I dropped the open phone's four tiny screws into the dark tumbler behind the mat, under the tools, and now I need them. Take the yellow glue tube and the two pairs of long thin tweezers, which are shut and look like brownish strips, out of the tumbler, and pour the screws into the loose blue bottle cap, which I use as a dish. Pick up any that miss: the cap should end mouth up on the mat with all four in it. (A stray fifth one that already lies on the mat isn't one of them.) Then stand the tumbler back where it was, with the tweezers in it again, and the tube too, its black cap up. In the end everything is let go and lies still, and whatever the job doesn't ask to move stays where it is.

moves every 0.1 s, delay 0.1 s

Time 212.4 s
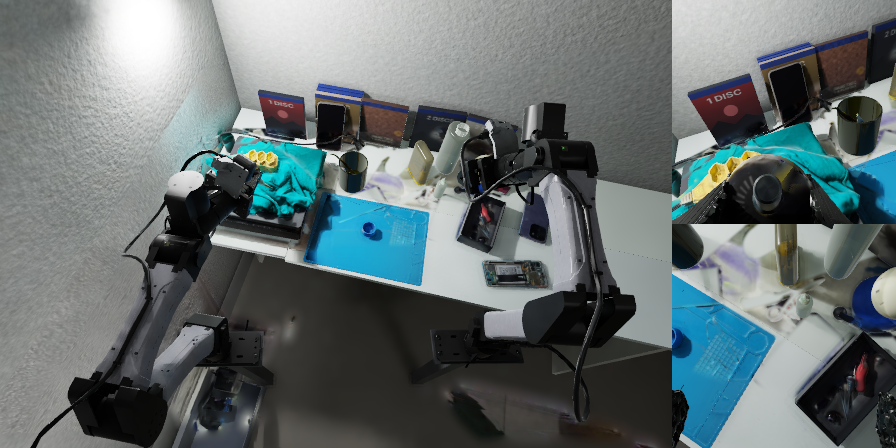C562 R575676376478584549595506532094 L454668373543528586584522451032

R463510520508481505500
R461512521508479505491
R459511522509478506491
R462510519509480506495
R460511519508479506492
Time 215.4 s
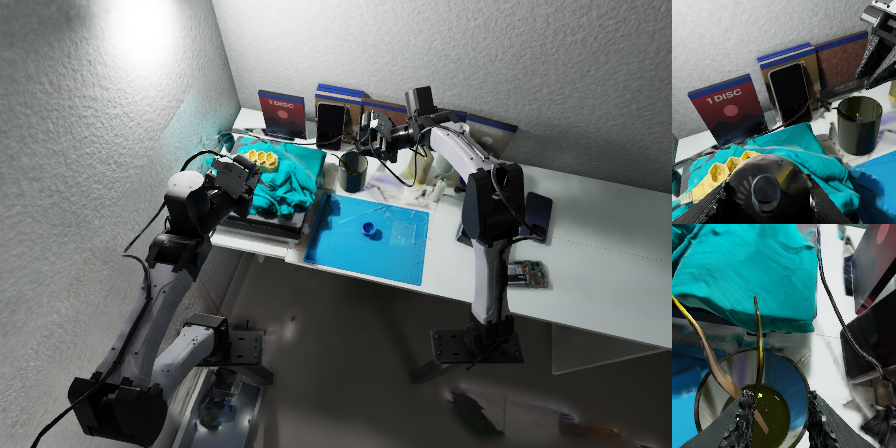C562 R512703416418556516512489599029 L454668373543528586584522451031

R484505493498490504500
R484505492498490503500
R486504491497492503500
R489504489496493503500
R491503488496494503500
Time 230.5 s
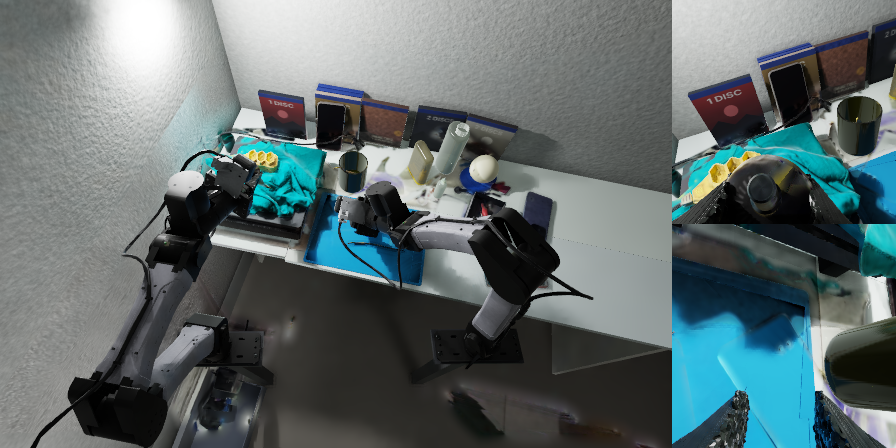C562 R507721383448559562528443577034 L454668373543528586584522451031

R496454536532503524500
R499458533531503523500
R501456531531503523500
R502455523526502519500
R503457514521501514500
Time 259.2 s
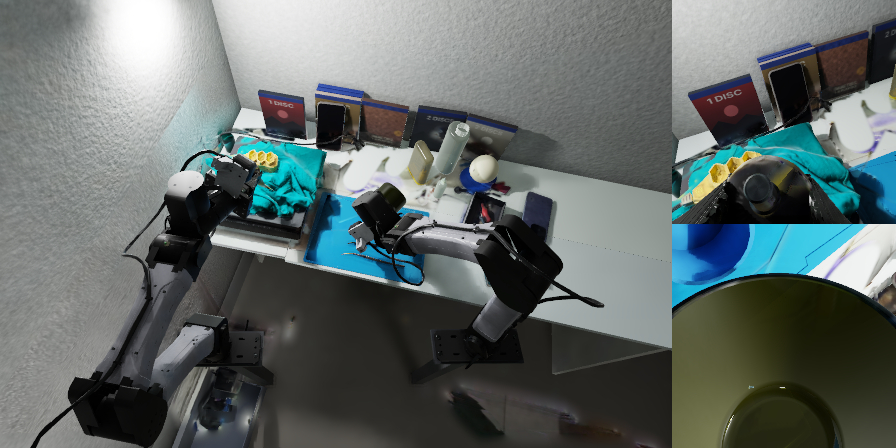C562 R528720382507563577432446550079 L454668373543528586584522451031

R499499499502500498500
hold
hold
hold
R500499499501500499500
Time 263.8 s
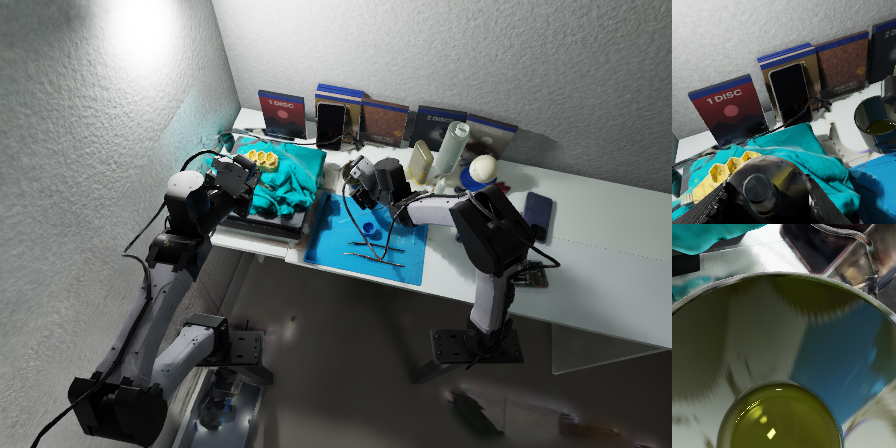C562 R514725407459555573574473562079 L454668373543528586584522451031

R477475525501511534500
R480481522502508528500
R484485518503505522500
R485488514503502516500
R487490511503500513500
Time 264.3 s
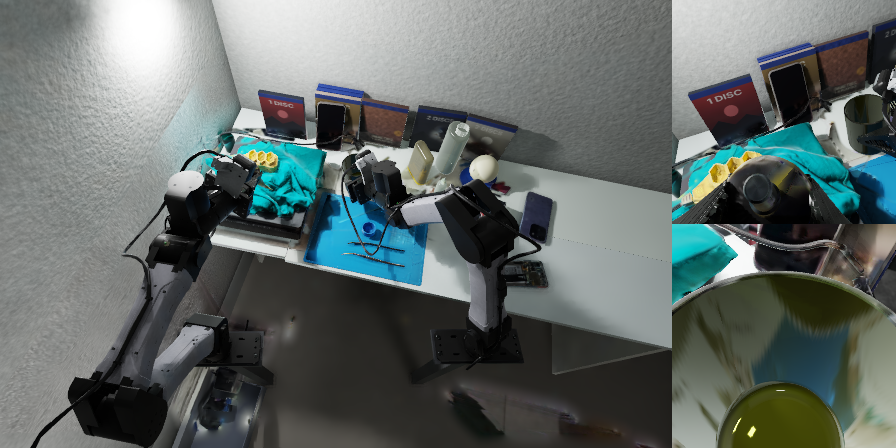C562 R511726412458546578586494551079 L454668373543528586584522451031

R487493509503499510500
R488492507503498508500
R489495505502497507500
R490498504501497505500
R490501503501497505500
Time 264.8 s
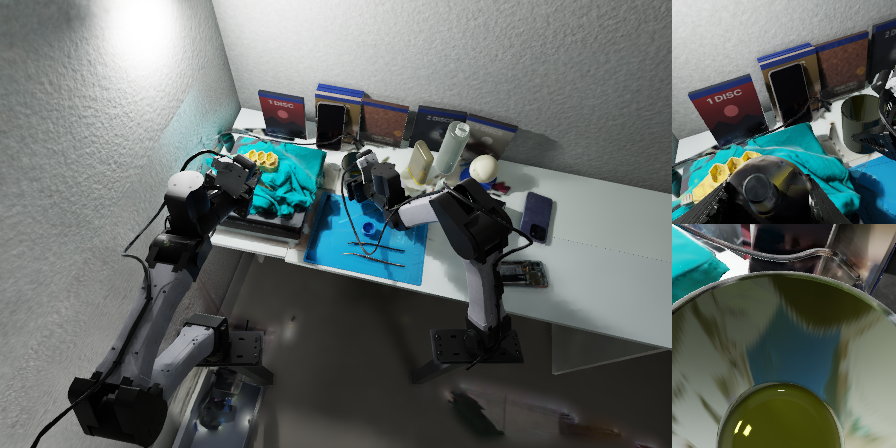C562 R511727414457542580587497549079 L454668373543528586584522451031

R490501502501496504500
R491501502500496503500
R491501501500496503500
R492501500499496502500
R492501500499496502500
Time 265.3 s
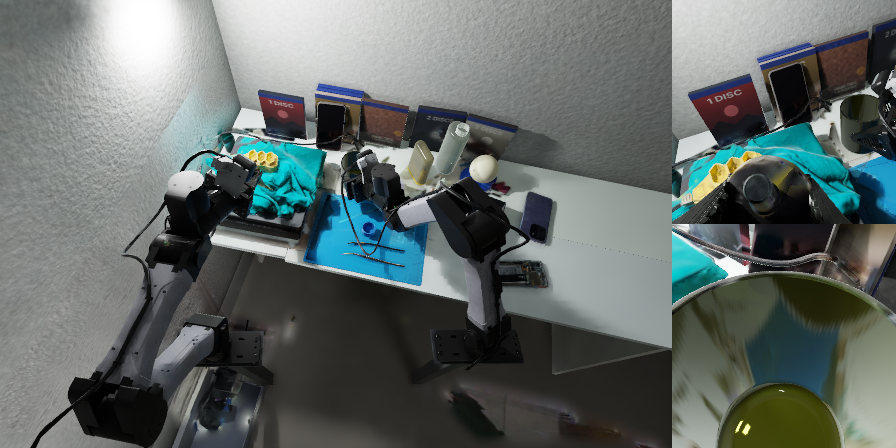C562 R510727415456540581588498548079 L454668373543528586584522451031

R492501500499496502500
R492501500499496502500
R494501500499497501500
R495501498499497501500
R497501498
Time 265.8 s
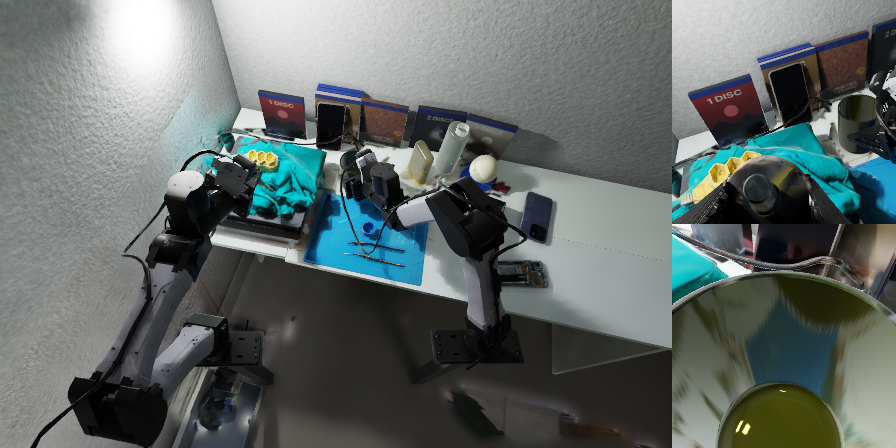C562 R509727415455539580587499549079 L454668373543528586584522451031

R498501498
hold
hold
hold
R500501500499500500516
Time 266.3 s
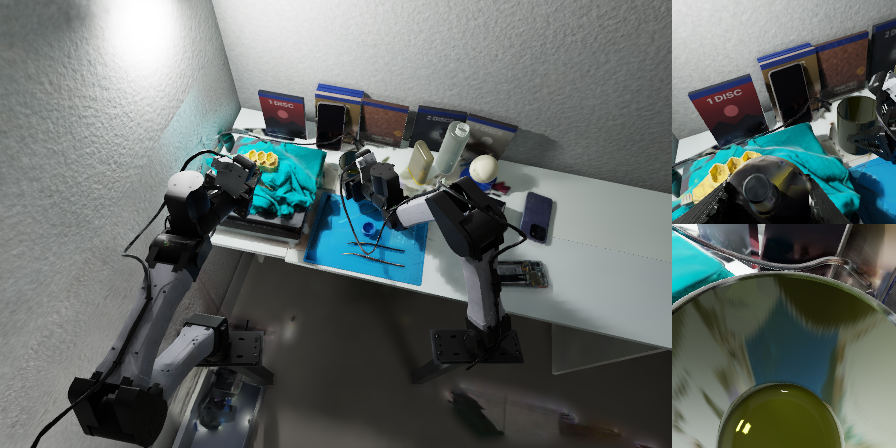C562 R509727415454539580586500550079 L454668373543528586584522451031

R500501500499500500516
R501500500500500500511
R502501500
R502501500
R502501500
R510495489
R517488478
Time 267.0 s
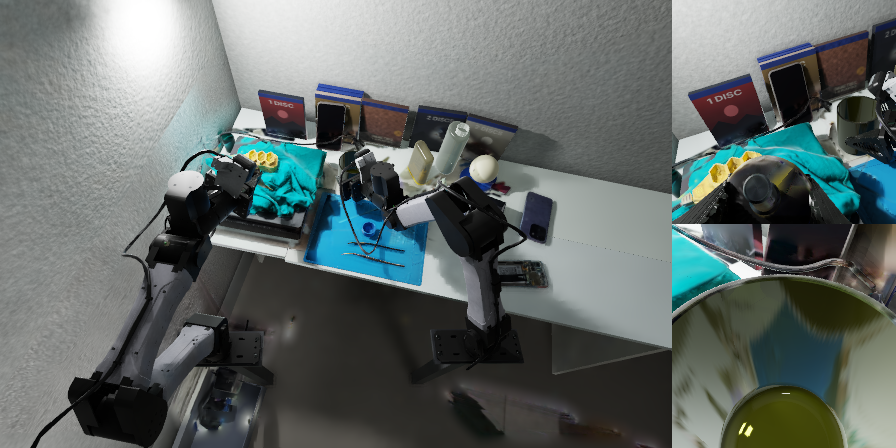C562 R508727415453539579586500551094 L454668373543528586584522451031

R524482467
R521470463499497496500
R516465463499494493500
R509476466495490488500
R506495465491487483500
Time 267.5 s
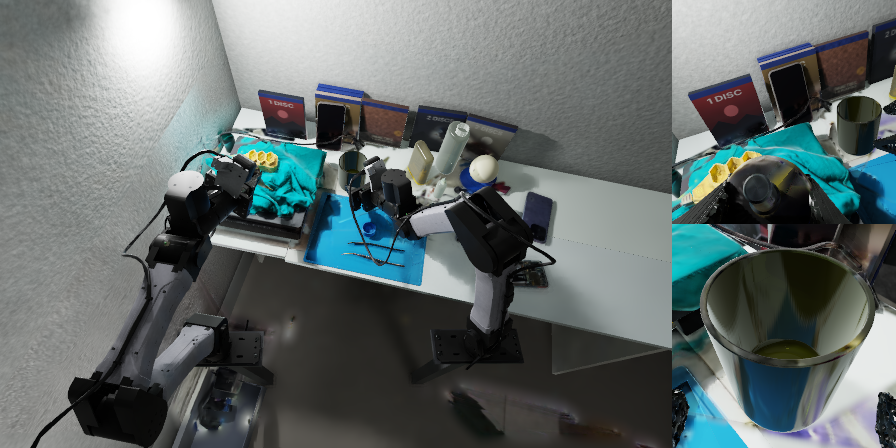C562 R515719403452544576584498554094 L454668373543528586584522451031

R503512464487485479500
R501515464486484477500
R498507465487483478495
R498499467489483480495
R500498466489483480490
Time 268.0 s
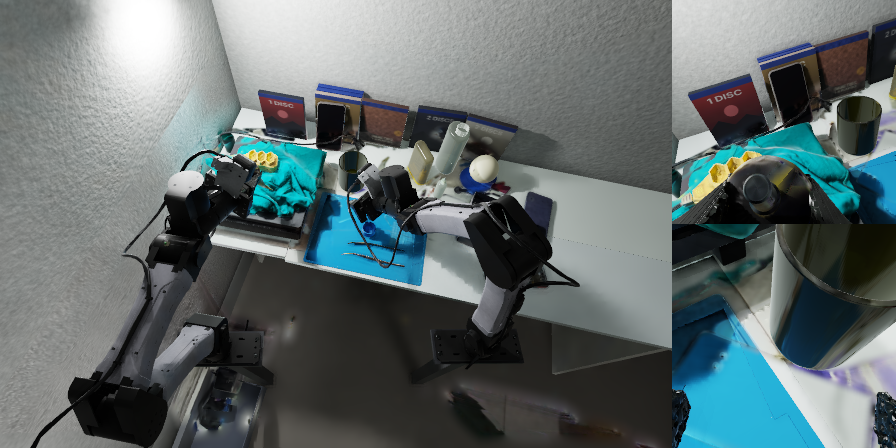C562 R514724393454566559572489568090 L454668373543528586584522451031

R502500465488483480493
R503502464487483479488
R503502463487483479491
R504503462487483479488
R506506461486484478490
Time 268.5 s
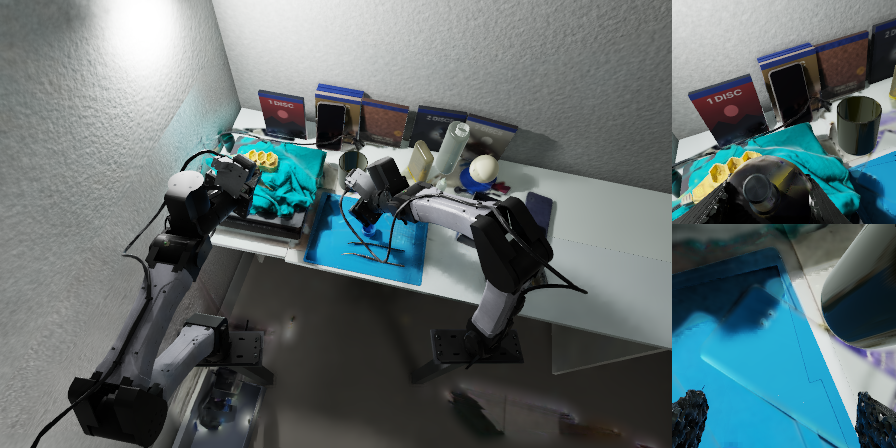C562 R512723384460582541555485582071 L454668373543528586584522451031

R509511461485484477488
R511515462485484475489
R513518462484485474488
R515516461485485474489
R516514463486486475488
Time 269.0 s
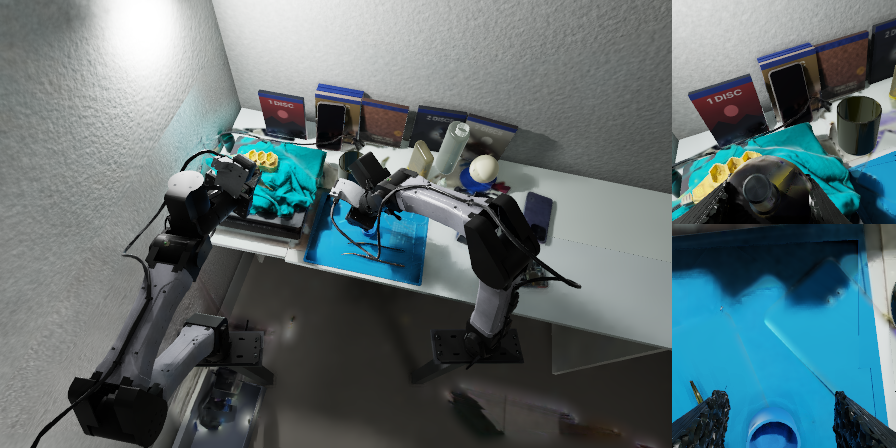C562 R509724376471593524537488592051 L454668373543528586584522451031

R518511466487487477489
R518510470488489479493
R518507476491492483500
R518506478492493485490
R517505479492494485494
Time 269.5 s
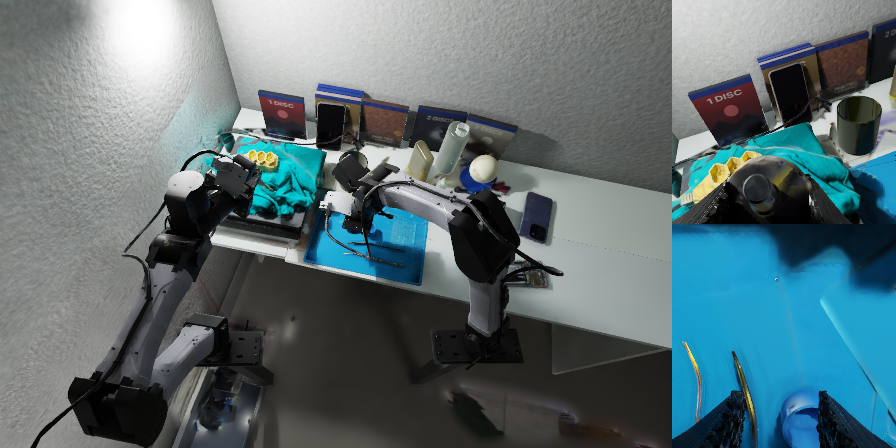C562 R509726368485598510523493597034 L454668373543528586584522451031

R515505480492493485495
R514505479492493485500
R515506478492492485500
R516504481493494487500
R516503485495496489500
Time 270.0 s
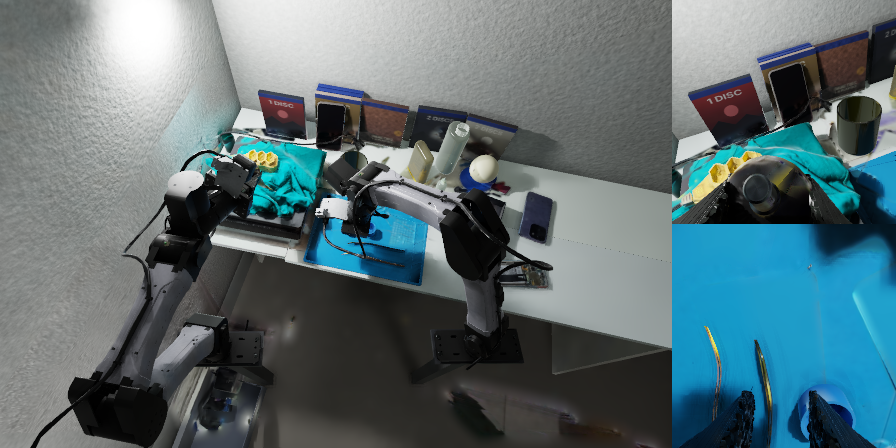C562 R509727365493600504516497599029 L454668373543528586584522451031

R516502487496497491500
R515502489496498492500
R514502489496498492500
R514502489496498492500
R512501490497498493500
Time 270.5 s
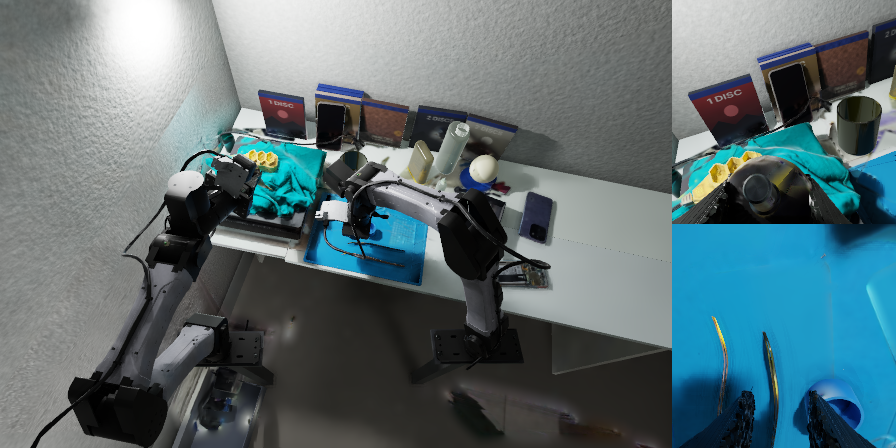C562 R510727364496600503515498599029 L454668373543528586584522451031

R509501492497499495500
R506501495498499497500
R503500498
hold
hold
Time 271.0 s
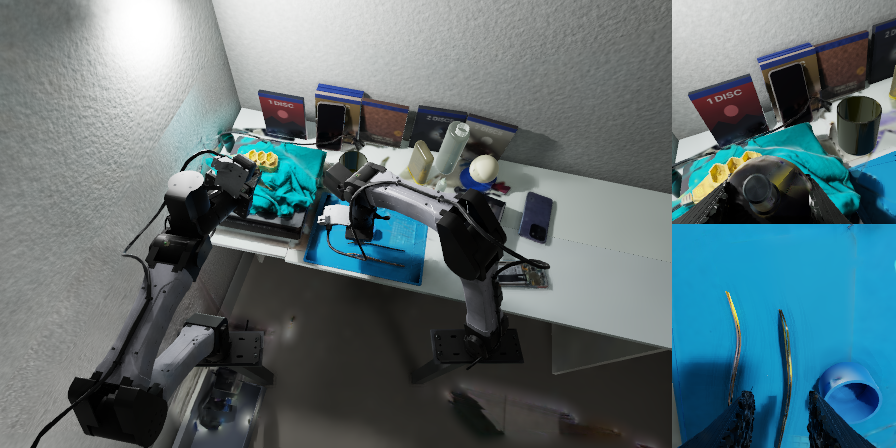C562 R513728361501600500513500599029 L454668373543528586584522451031

hold
hold
R498510502500494500495
R496517503500488500495
R496518503500488501500
R495518504501489502500
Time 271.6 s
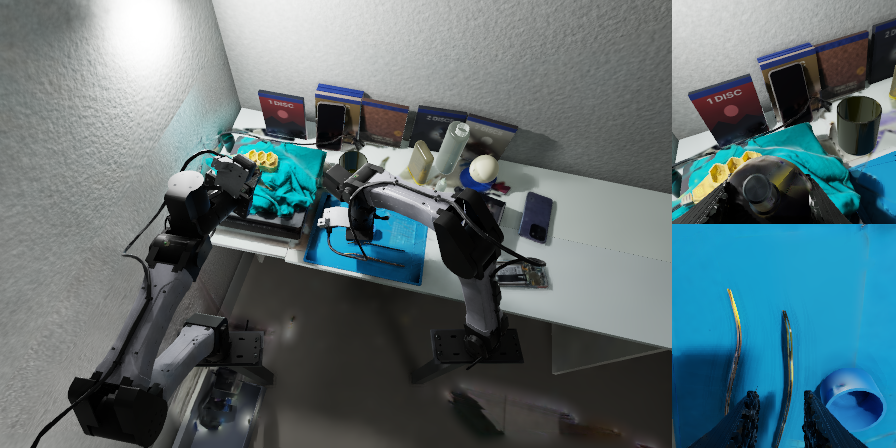C562 R512731361503600498506501600024 L454668373543528586584522451031

R496517504502491502500
R497519502501492501500
R498517501501494501500
R499516501501497501500
R499514500
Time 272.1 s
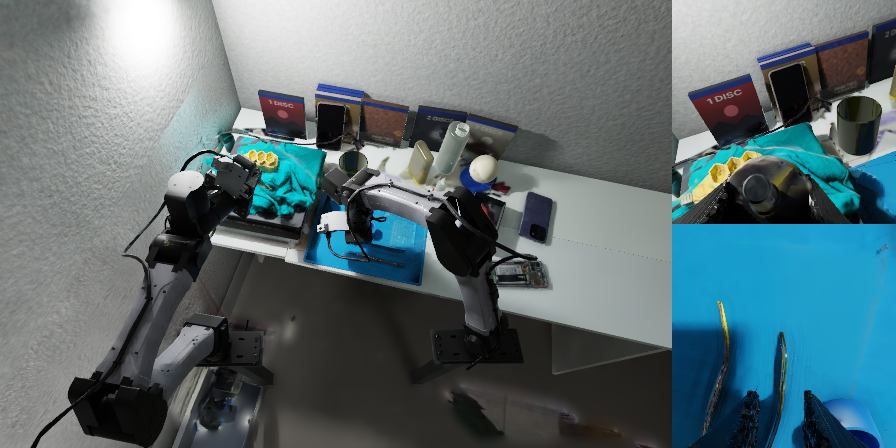C562 R512735362502600499497501600024 L454668373543528586584522451031

R499515500
R499515500
R499515500
R499514500
R500511499500499501495
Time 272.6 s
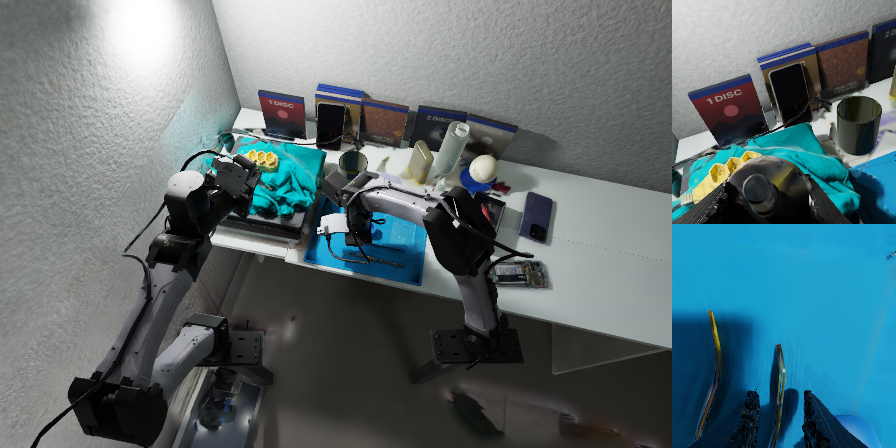C562 R511737363502600500497500600024 L454668373543528586584522451031

R500509499500499501495
R500508498500500501494
R501508499500500501494
R501507499500500500494
R501505499500500500494
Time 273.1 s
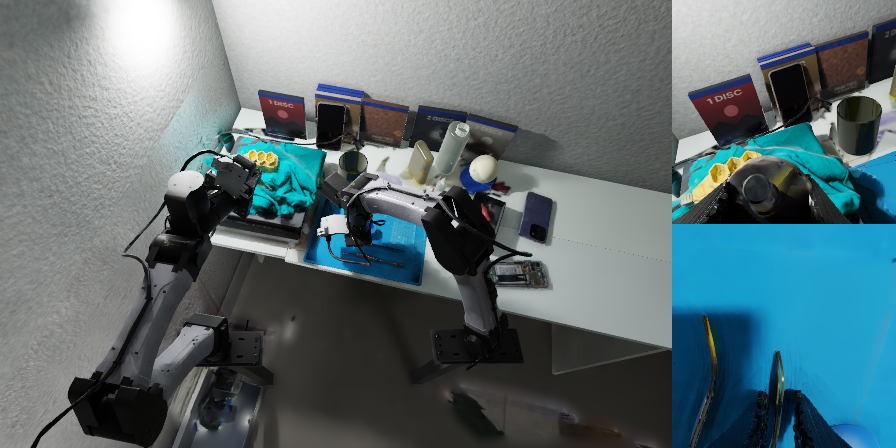C562 R511739363502600500496500600015 L454668373543528586584522451031

R499503500501500501495
R500502500500500501495
R500502500500500500495
R501502499500500500495
R501502499
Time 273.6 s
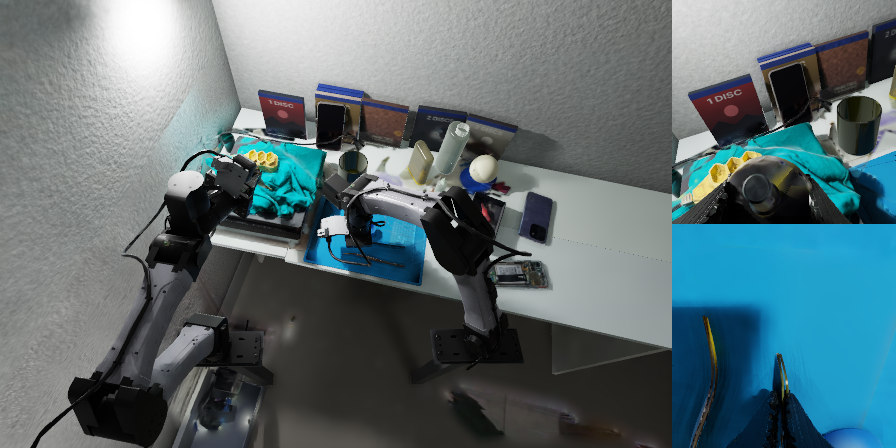C562 R512739362502600500496500600005 L454668373543528586584522451031

R501502500
R501502499
R501502499500500500507
R501502499
R501502499
R502502499
R501502499
R501502499
R501502499
R501502499
R501486499
R500469499
R497456504505501506500
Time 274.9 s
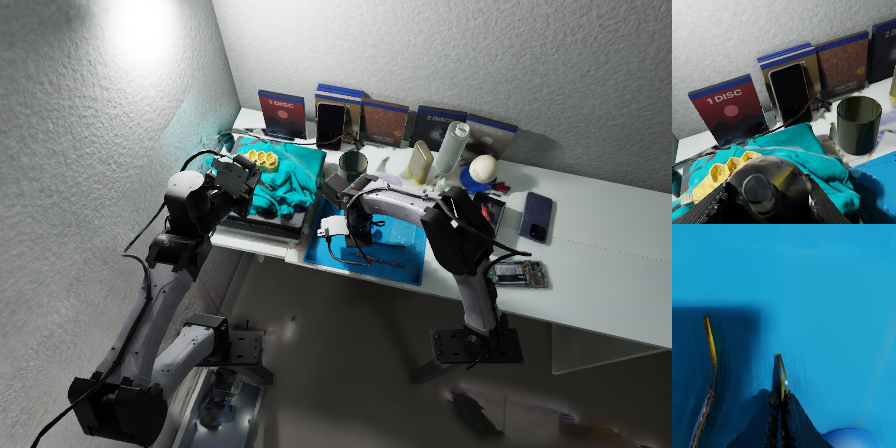C562 R512739362502600500496500600006 L454668373543528586584522451031

R495443507510503511500
R495439510514504516500
R495441512517505519500
R494449515518507521500
R492455518518508522500
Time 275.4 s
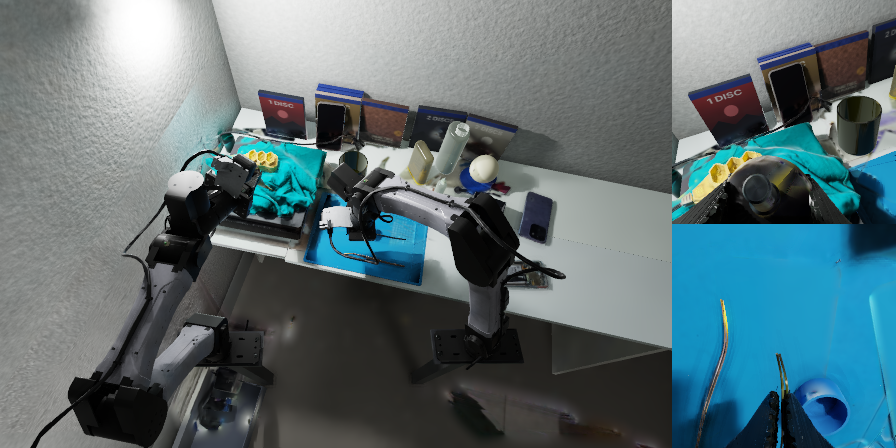C562 R511724363489599512497487599006 L454668373543528586584522451031

R490454520519508523500
R488450524521508524500
R488447526522509525500
R488445527522509526500
R489444528522509527500
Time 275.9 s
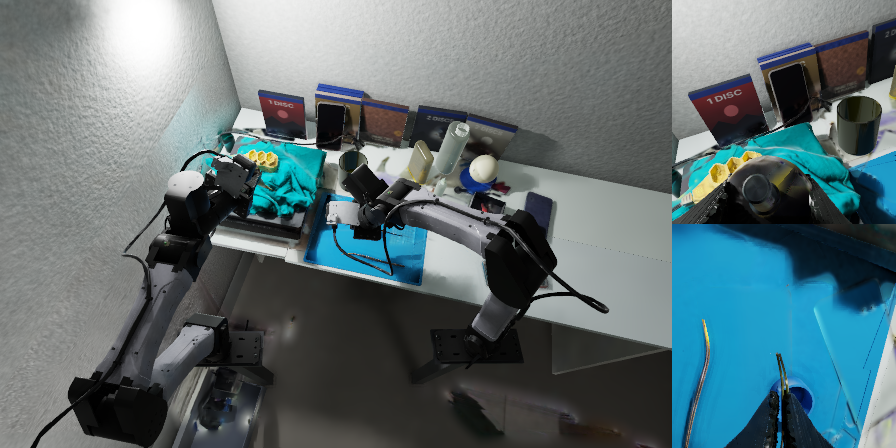C562 R509715366470590531506469595006 L454668373543528586584522451031

R489443528522510527500
R489441528523510528500
R489438528523509528500
R489436528523509529500
R490433529524509529500
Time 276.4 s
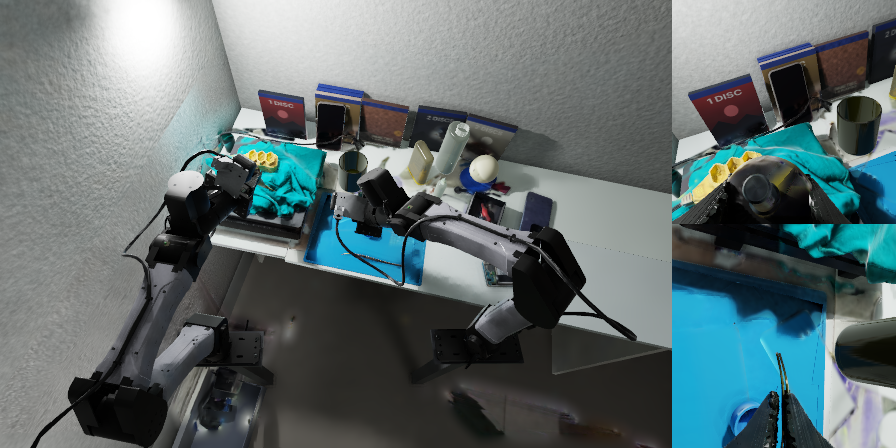C562 R507707370456576548519456588006 L454668373543528586584522451031

R491431528524510530500
R492429527524510530500
R493426526525509531500
R494424525525509531500
R495422524526509531500
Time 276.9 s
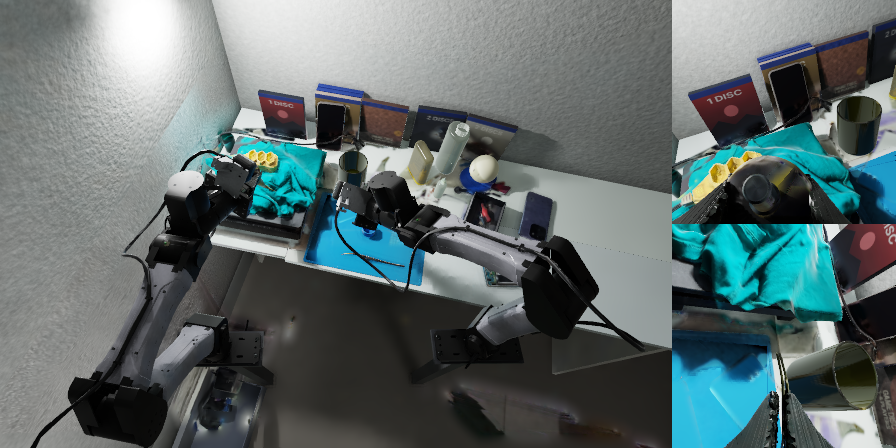C562 R504697376446554565535445576006 L454668373543528586584522451031

R496420523526509532500
R498429518521507527500
R500440512516505521500
R501450509512504516500
R503459506509503513500
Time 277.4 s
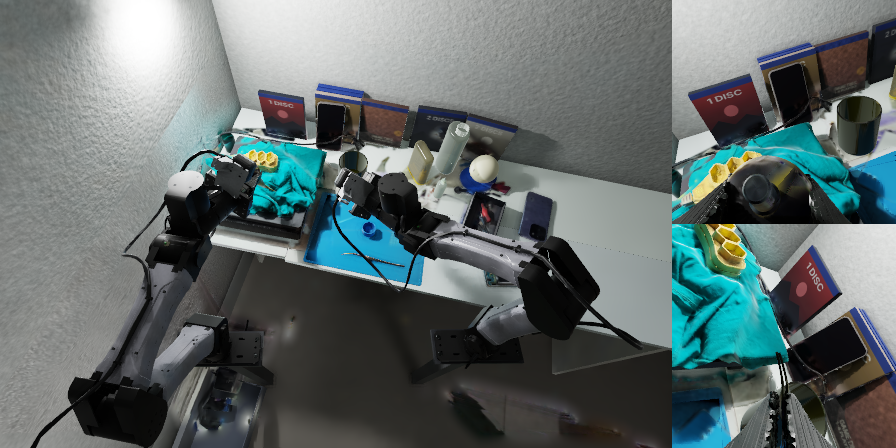C562 R502685381442529576550440562005 L454668373543528586584522451031

R503463505507503512500
R504466504507503511500
R504469504506502510500
R504473503505502508500
R503482502503501505500
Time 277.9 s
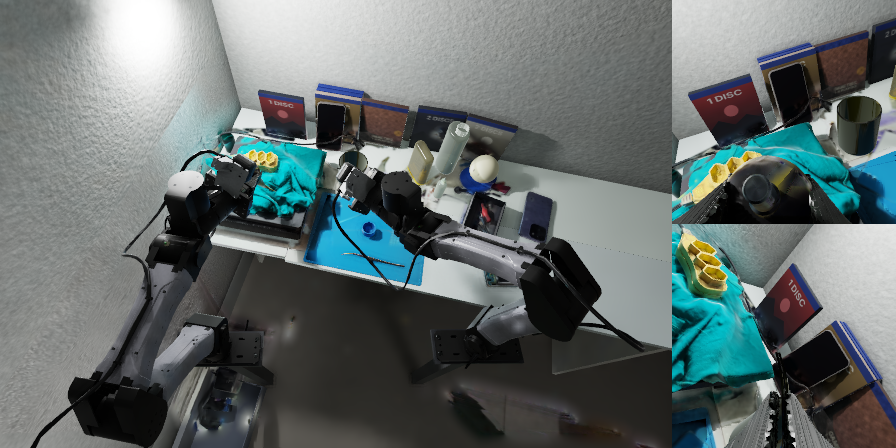C562 R502678382441521578556441558005 L454668373543528586584522451031

R502492502
R500498501
hold
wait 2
R494499514499499500500
R489499528497498501500
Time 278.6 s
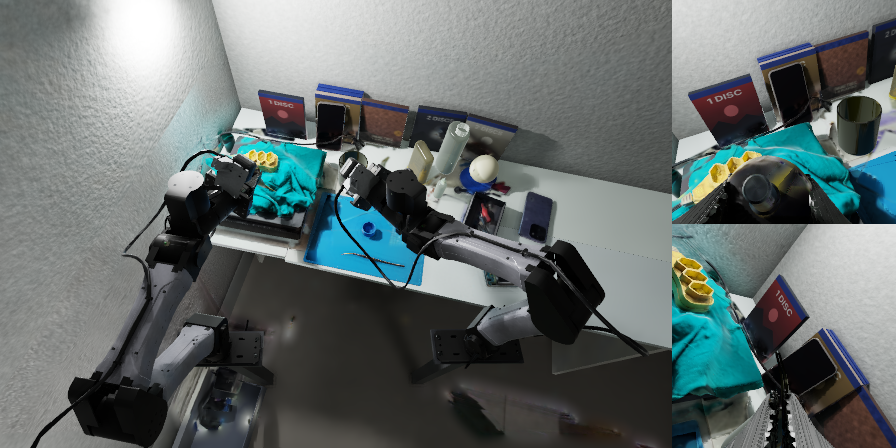C562 R503676383441518579559442556005 L454668373543528586584522451031

R485500538496497501500
R481510540494494500500
R478516538492492499500
R478518535491492499500
R479525534491492499500
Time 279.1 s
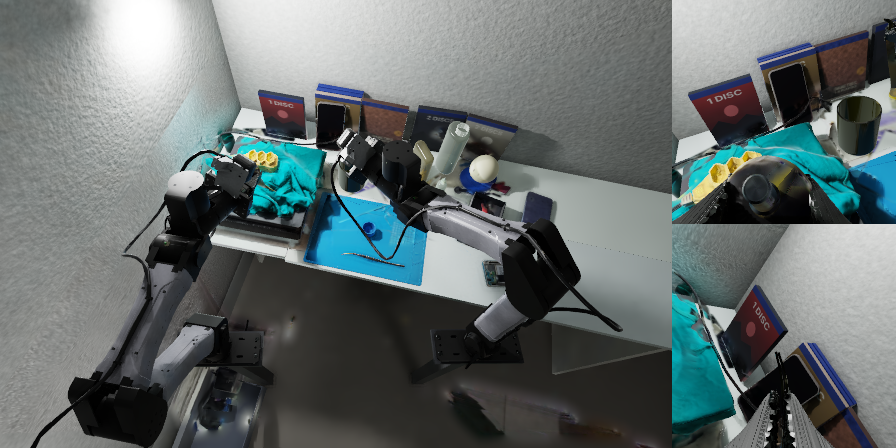C562 R501671399441515579562445556005 L454668373543528586584522451031

R481534532491492499500
R484537523491493498500
R490546513492494498500
R495549504495494498500
R496545501496495499500
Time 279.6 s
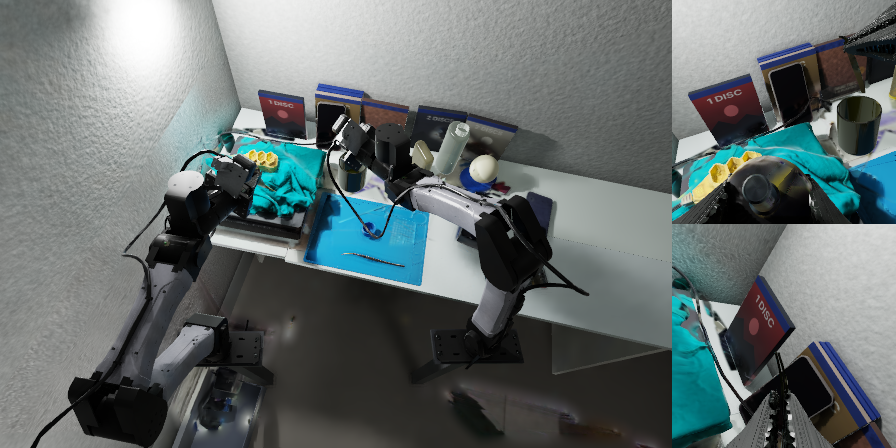C562 R497679410438519576560449562005 L454668373543528586584522451031

R499555500496496498500
R500557500497496498500
R500554500497497499500
R500549500498497499500
R499540500498497499500
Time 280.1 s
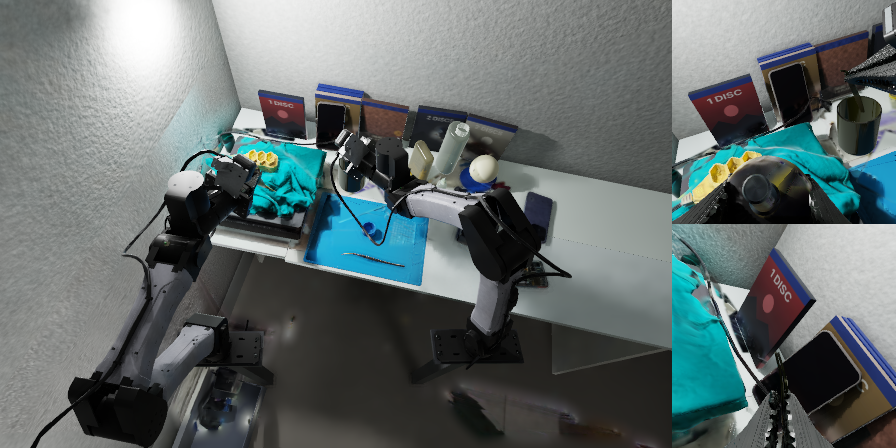C562 R499694411437521575559450563005 L454668373543528586584522451031

R499535498499497499500
R499533498498497499500
R499530497498497499500
R499531497497497498500
R499531497497497498500
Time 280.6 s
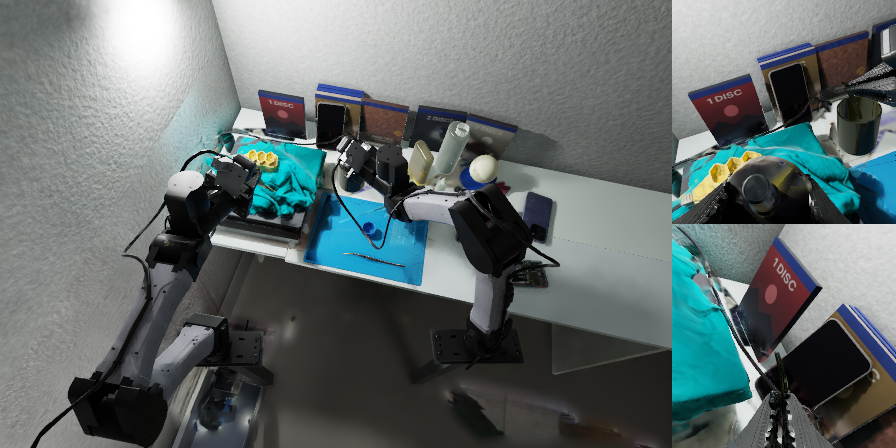C562 R500697412437519575560449562005 L454668373543528586584522451031

R499533496496497498500
R500536496496497497500
R500537496495497497500
R499534496496497497500
R499530496496497497500
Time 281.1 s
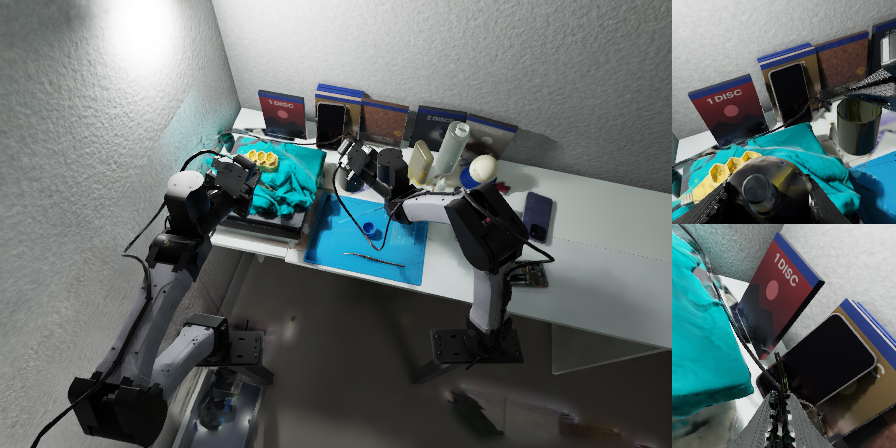C562 R500700412437518575560449562005 L454668373543528586584522451031

R499528495496497497500
R499526495496497497500
R499527495495497497500
R499528495495497497500
R499525495496498497500
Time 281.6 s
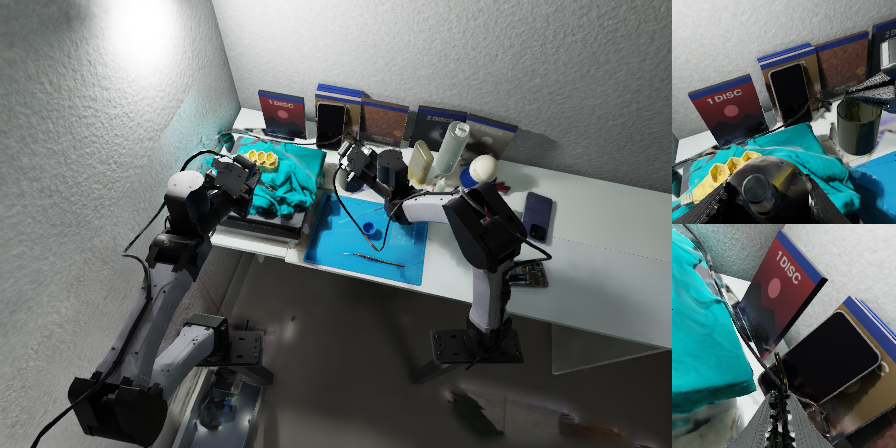C562 R500703412436519574559450564005 L454668373543528586584522451031

R499516496497498498500
R499504498
R499497500
R499497501
R500497501
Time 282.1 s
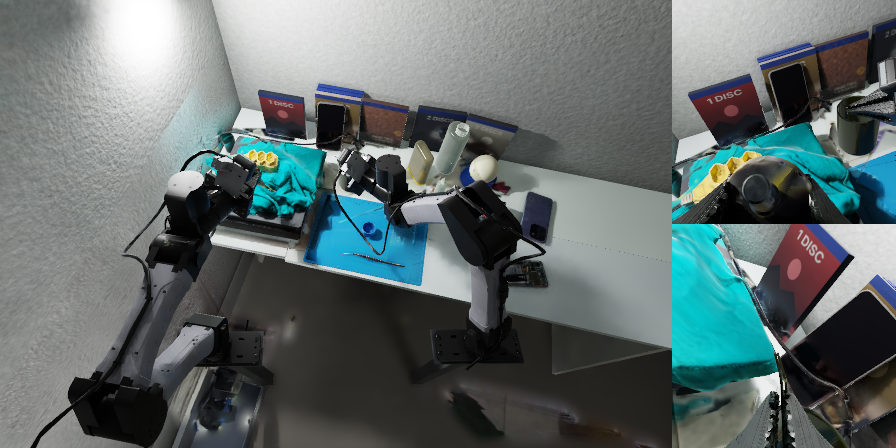C562 R500708411435523573557451566005 L454668373543528586584522451031

R500497501
R500497501
R500497501
R500497501
R500497501
R500497501
R500497501
R500497501
R500497501
R499498500
R499498501
R499498501
R499498501
R499497501
R499498501501500500516
R500498500501500500516
R500499500500500500510
hold
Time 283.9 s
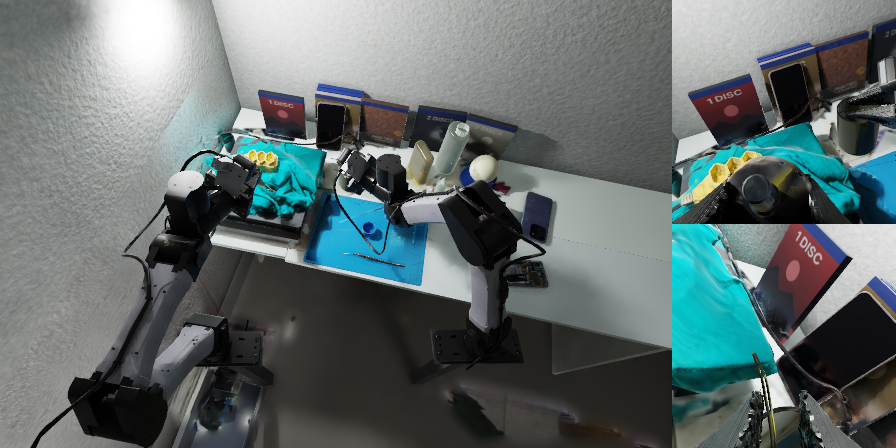C562 R500708411435523573557451566020 L454668373543528586584522451031

hold
hold
R509498488499500498500
R517496476497500496500
R521495469496500495500
R517500466491499491500
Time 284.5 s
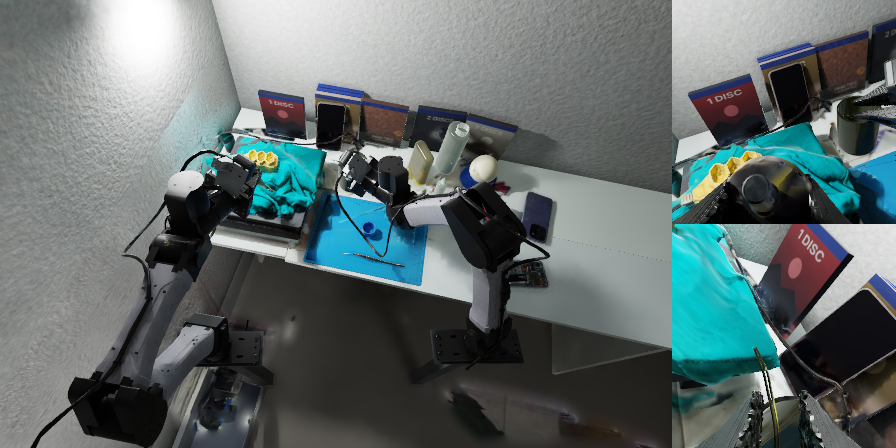C562 R503706407435524572556450567020 L454668373543528586584522451031

R511510466487499486500
R508525463481498481500
R508536458478498477500
R506539455477498476500
R506535455477498475500
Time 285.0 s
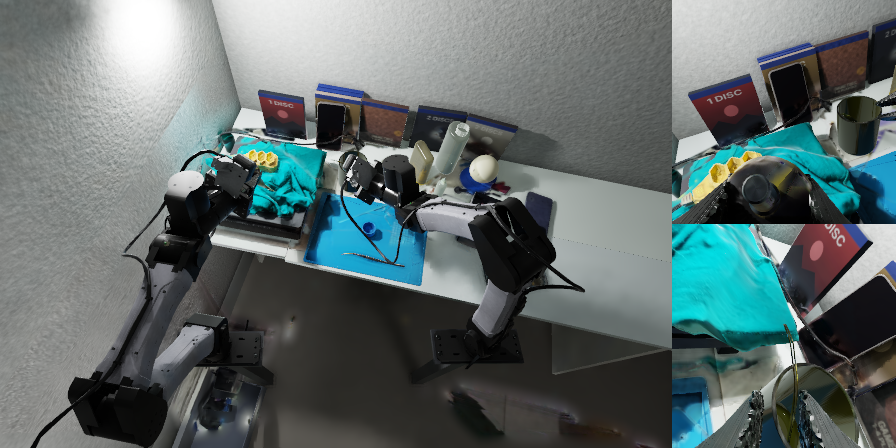C562 R505706398438541567548453574020 L454668373543528586584522451031

R507529457479499476505
R508524458479499476505
R510525456479499476500
R512525455479499475500
R515526453479499475500
